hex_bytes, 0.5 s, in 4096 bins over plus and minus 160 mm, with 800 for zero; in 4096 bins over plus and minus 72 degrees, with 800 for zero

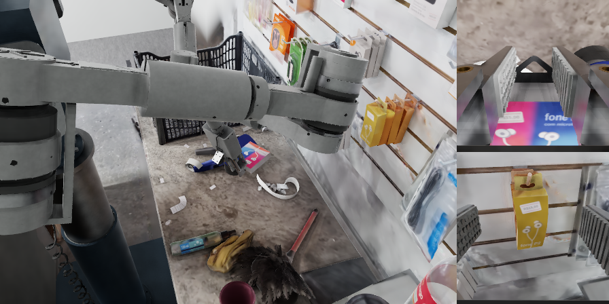R 230 460 592, 98 17 11, 12 -1 -99, 74. L 31 856 794, 29 95 10, -69 13 71, 27. Camera 968, 0 70 71, 100 0 0

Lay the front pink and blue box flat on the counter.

8008008008008008000E29439468DF7AD8CE9FBB4A
